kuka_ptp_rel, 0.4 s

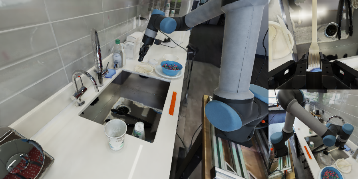R joints -223 -69 99 -120 -72 -222, 577 -257 155, 21 22 -95, 1 97 23, 22. Camera 306 551 532, 28 -74 -61, -92 -39 5

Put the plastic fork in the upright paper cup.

PTP_REL {A1 0.17, A2 -11.76, A3 13.44, A4 -2.18, A5 11.88, A6 -9.92}
GRIP(0.0)
